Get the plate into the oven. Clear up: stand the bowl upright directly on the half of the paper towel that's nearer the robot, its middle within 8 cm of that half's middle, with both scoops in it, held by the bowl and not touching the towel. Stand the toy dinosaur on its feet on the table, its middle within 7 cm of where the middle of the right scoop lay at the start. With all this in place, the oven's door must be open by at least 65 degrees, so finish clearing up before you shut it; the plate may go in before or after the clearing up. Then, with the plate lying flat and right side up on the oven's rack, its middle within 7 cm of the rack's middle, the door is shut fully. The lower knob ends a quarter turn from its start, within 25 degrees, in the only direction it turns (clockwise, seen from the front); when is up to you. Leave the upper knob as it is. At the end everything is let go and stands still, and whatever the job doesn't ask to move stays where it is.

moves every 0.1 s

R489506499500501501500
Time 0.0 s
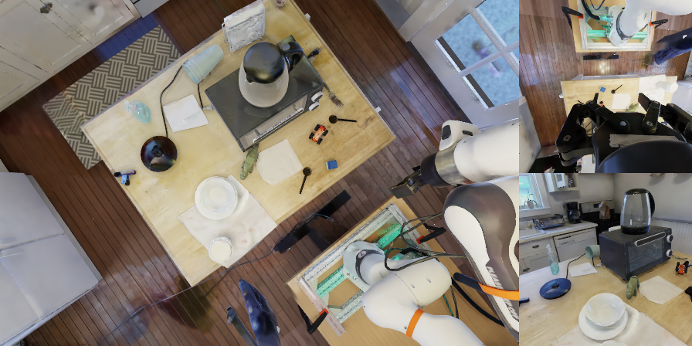C587 R592683252489598484420482443088e626624149

R478513498500502502500
R459524496499505504500
R443532494499507505500
R432538492499508505500
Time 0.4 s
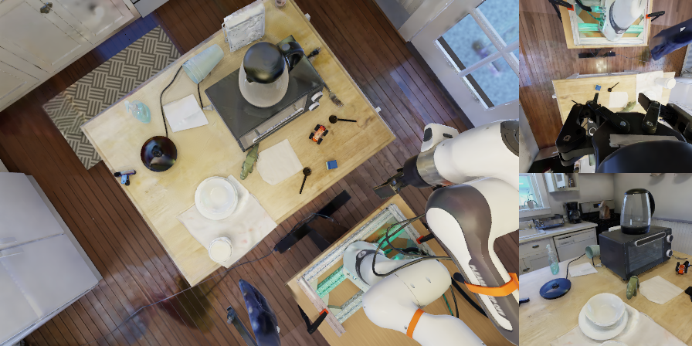C587 R582689252485598484419478446088e626624150

R428541491499509505500
R427542490499509506500
R427542490499510506500
R427542491499510507500
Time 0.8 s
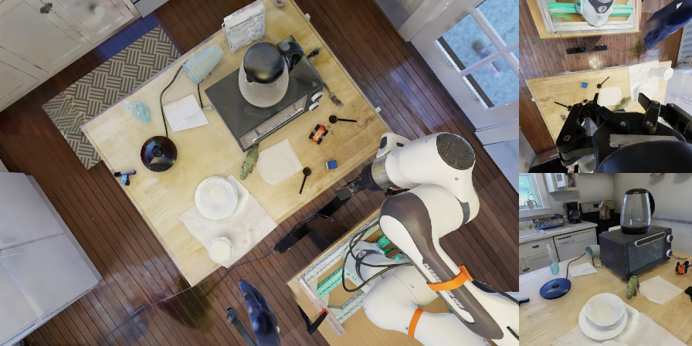C587 R560702249478596485416473453088e624622153

R427542491498510506500
R428542491498510506500
R428543492498510506500
R428543492498510506500
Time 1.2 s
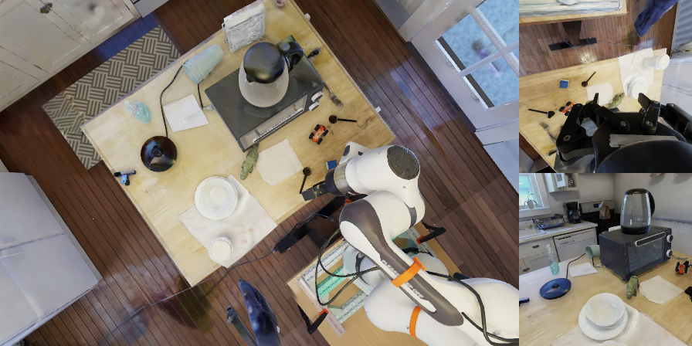C587 R538714247470594486415467460088e620620160

R428543493498510506500
R427543493498510506500
R427544494498510505500
R428546494498509505493
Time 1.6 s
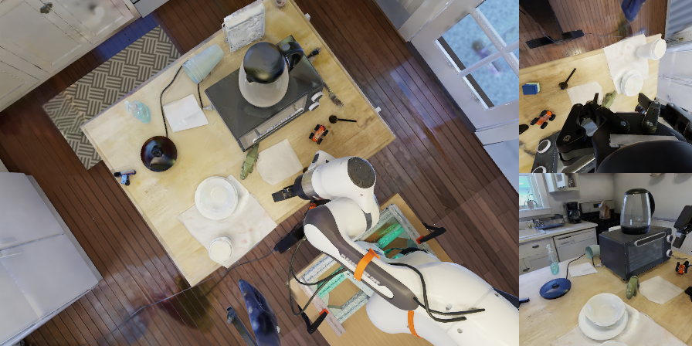C587 R517727244462592488414460468087e610617170

R429548496498509505493
R430550498498508504481
R429552501498507504487
R432555505498505503467
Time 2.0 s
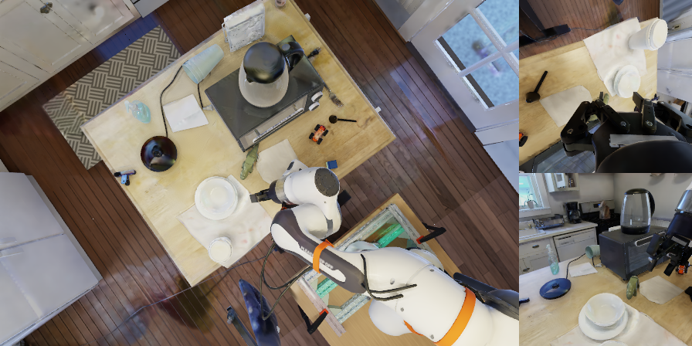C587 R500739241458590489413456476069e597616180

R434558508499503503476
R445554511500502502460
R453549512500501501468
R467532510500500501477
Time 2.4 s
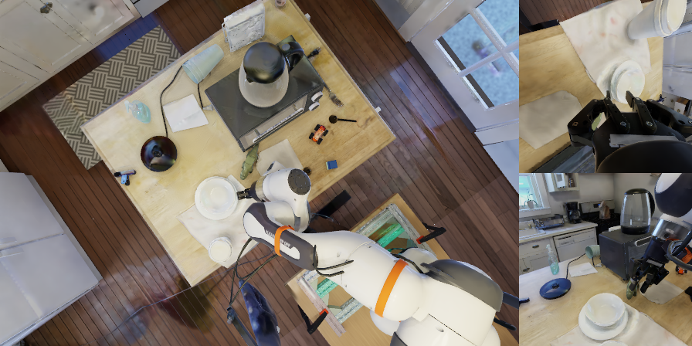C587 R486755241456589489413455479041e578621191

R478516509501500501486
R485504507501500502495
R490497504
R492495502
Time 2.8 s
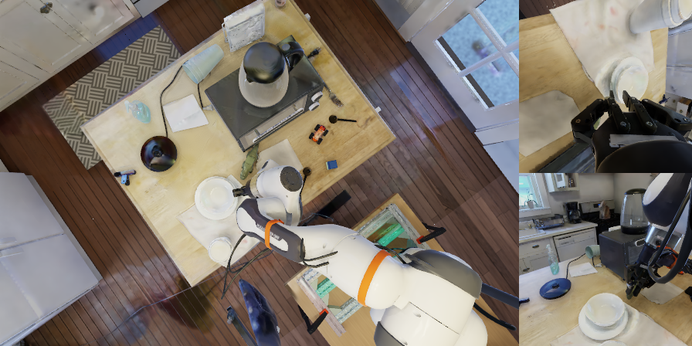C587 R482760243457589489413455479026e572624195

R494496501
R495498501
R497499500
hold
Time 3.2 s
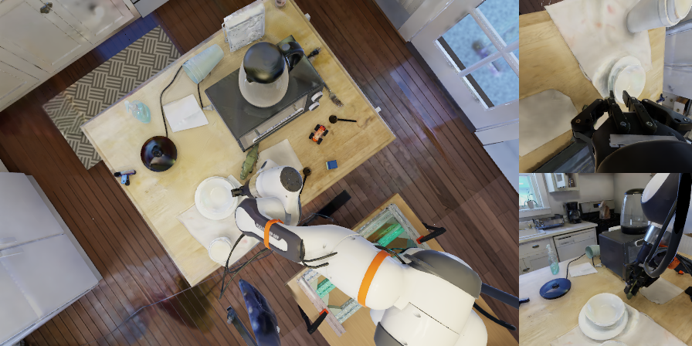C587 R480759243455589490414454479026e572624195

hold
hold
hold
R495510500
R490519500
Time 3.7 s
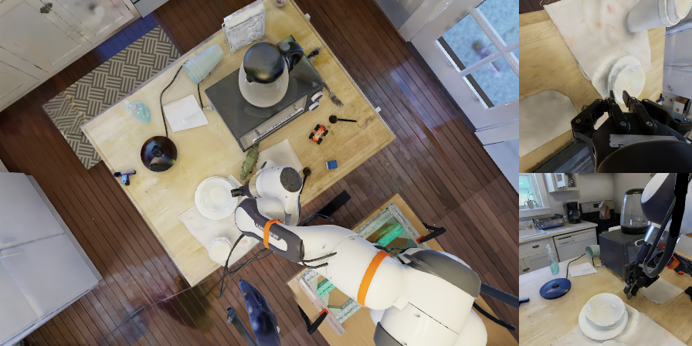C587 R480759243455589490414454479026e571625195

R485529499
R481536499
R481537500
R481535501
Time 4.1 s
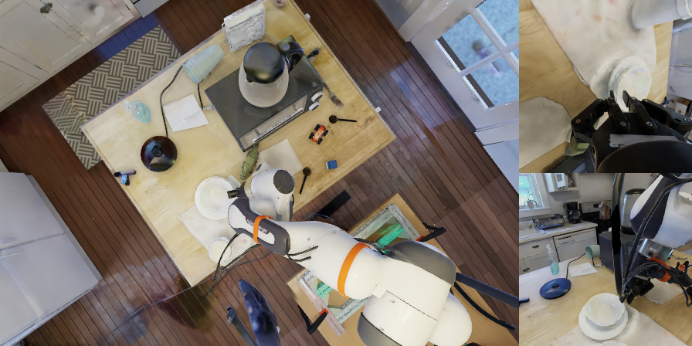C587 R476768242455589490414454479026e564629198

R484528502
R487521502
R491512503
R494505503
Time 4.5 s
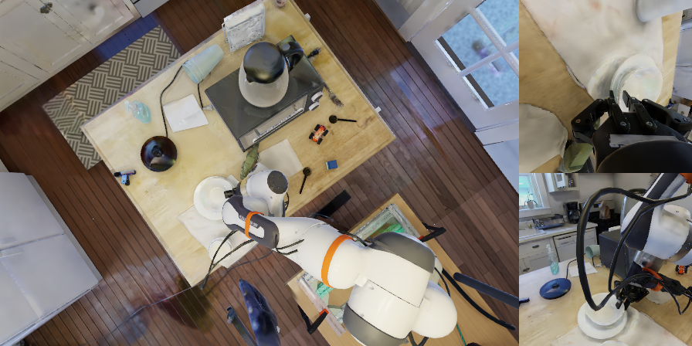C587 R472774242455589490414454479026e559633201

R496503502
R498504501
R500505500500500500474
R500505500500500500474
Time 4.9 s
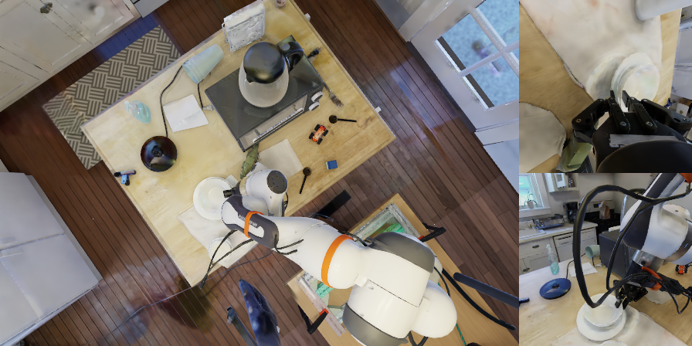C587 R472774242455589490414454479019e559633201

R500505500500499500476
R499503500499499500485
R501503501499500499494
R505505501
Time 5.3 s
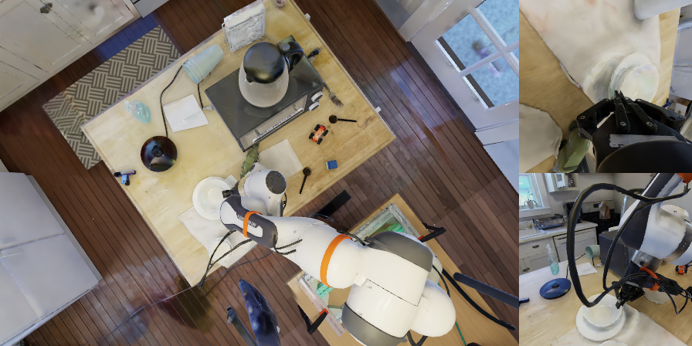C587 R470773242454588490414453478003e559633202

R506506501
R506505501
R506495501
R506484501
R506473501
R506461500
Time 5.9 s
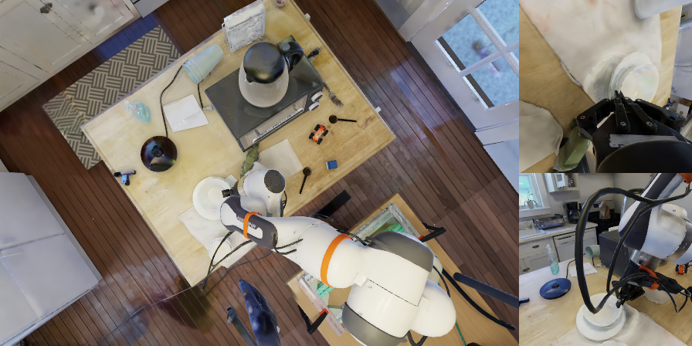C587 R470773243456589490414455478003e559633201

R505462498
R504465495
R505471491
R506477490
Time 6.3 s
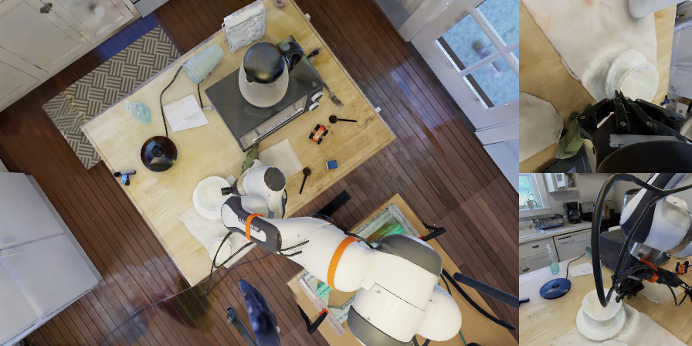C587 R470769244456589490414455479003e561631200

R506480491
R505480492
R503480494
R501481496
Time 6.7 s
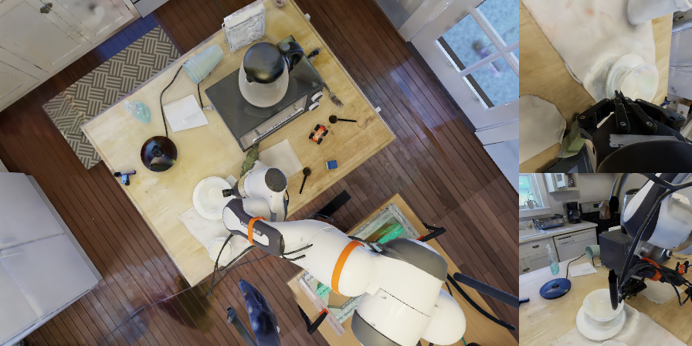C587 R472766242456589489413455479003e563629199

R500486498
R499492500
hold
R499503502
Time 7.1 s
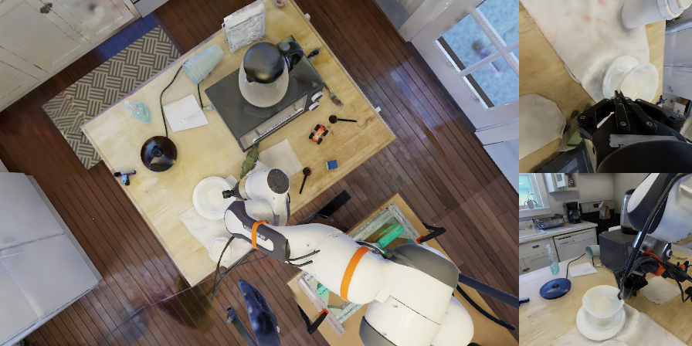C587 R472762242455589489414454479003e566627197

R499505502
R498504502
R498504502
R497504502
R497504502
R497503502
R496502502
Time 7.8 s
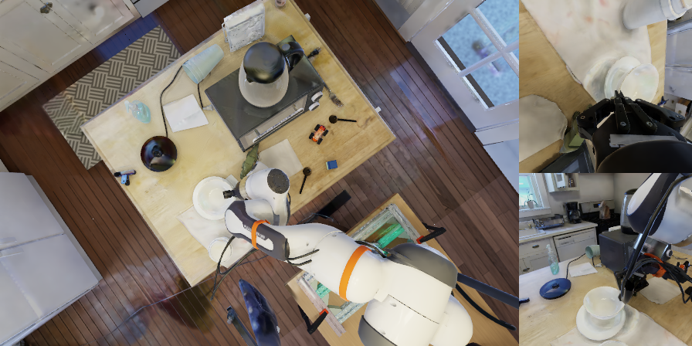C587 R473764241456589489413455479003e565628197

R496500503
R496499503
R497499502
hold
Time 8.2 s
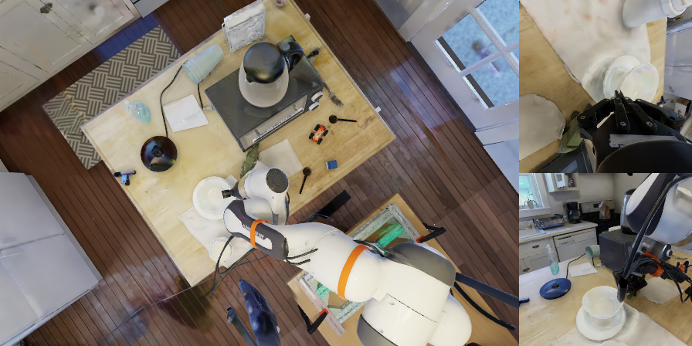C587 R472763242456589489414454479003e565628197

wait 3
R510497492501499500497
R519494484
R535492470501497500497
R549488457501497501497
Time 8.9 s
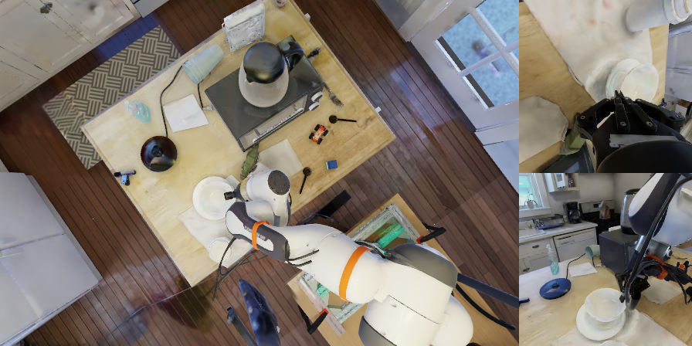C587 R474764240456589489413455478003e565628197

R560487446501496501497
R568487441501496501497
R571490440501496501497
R572492441501496501497
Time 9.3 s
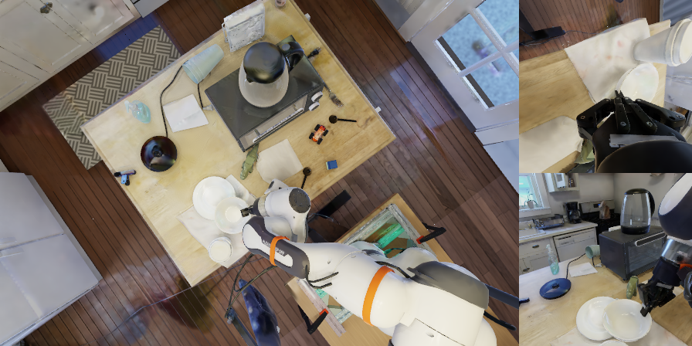C587 R490764224457589485415455474003e575621189

R562503451502497501497
R552512460502498501497
R535518475
R522521487
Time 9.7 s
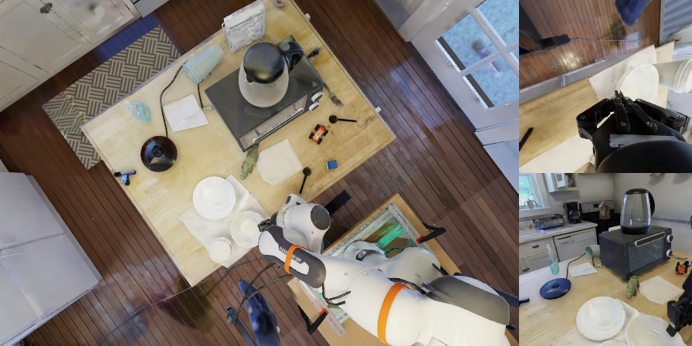C587 R503768212457589484416454472003e581619184

R511518495
R506517499
R503512500
R500507501
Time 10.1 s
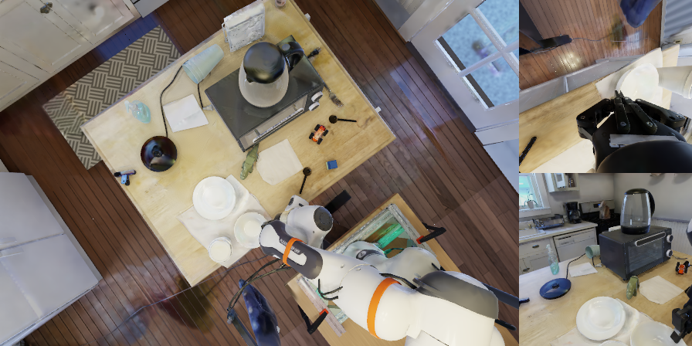C587 R506773211457589484416454471003e578620186

R500503502
R500501502
hold
hold
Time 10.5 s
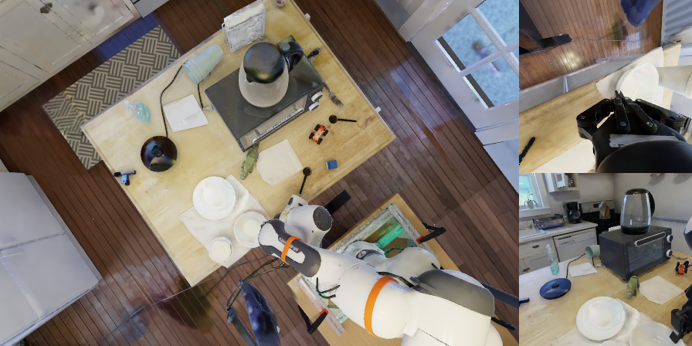C587 R505773212457589485416454471003e577620186

hold
hold
hold
hold
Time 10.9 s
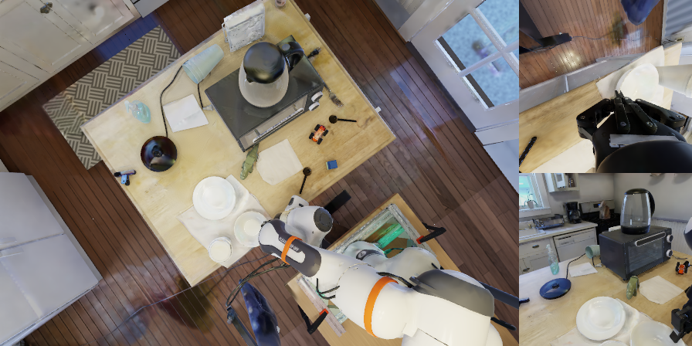C587 R506773212457589486416454472003e577620186

hold
hold
R500500500500500500524
R500499500500500500524
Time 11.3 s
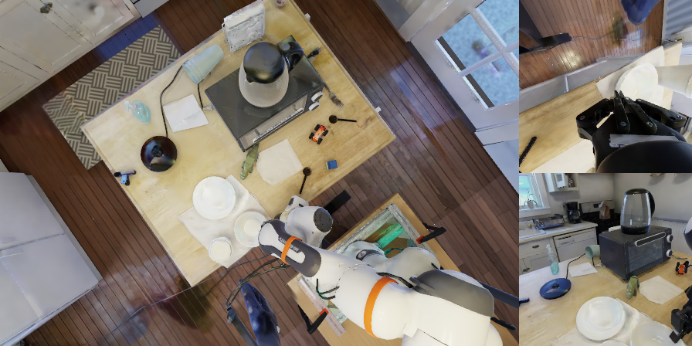C587 R505773212457589486416454471009e577620186

R500499500500500500523
R501500499500500500514
R501500499500500500505
hold
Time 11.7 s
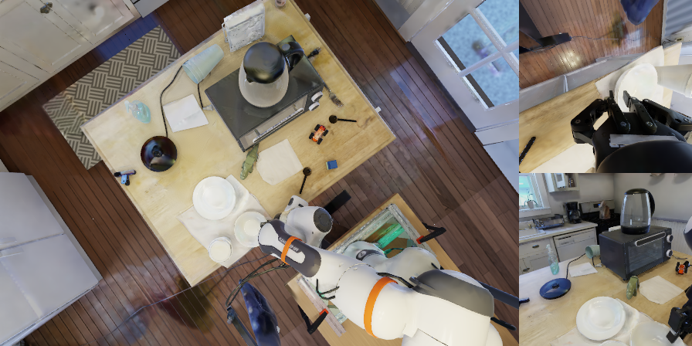C587 R505773212456589486416454472028e577620186

R506491501
R511482503
R517473507500501499500
R523465510500502498500
R529464516499505497500
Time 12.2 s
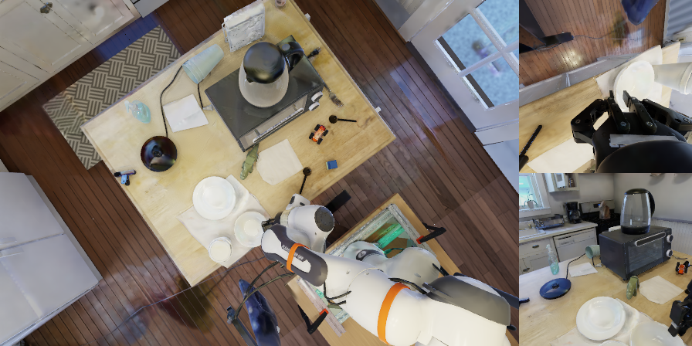C587 R507768214458590487415456471027e583618183

R532465519499508496500
R534471522498510495500
R535476522497511494500
R536481524496512492500
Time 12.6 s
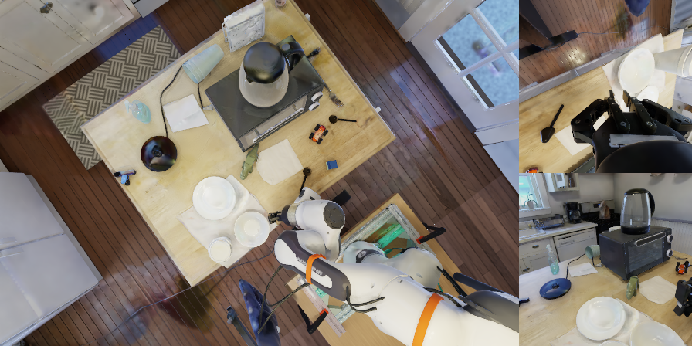C587 R514760223462592493411461478027e594616178

R537483527496513490500
R539487530496515489500
R541490533496516488500
R544496536496518487508
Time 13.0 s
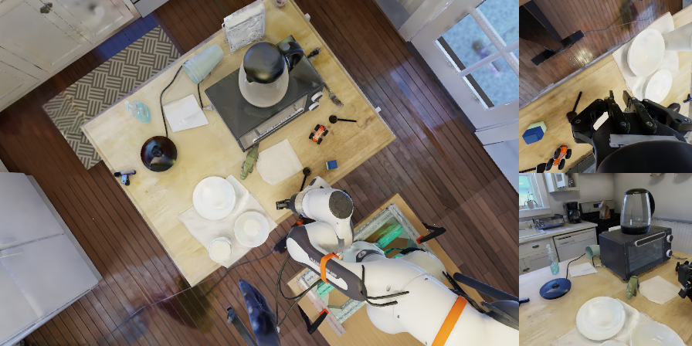C587 R521756233468595497406468489027e599616176

R546500540497519485508
R547506546497521484514
R547511550496522482508
R546517551496522482514
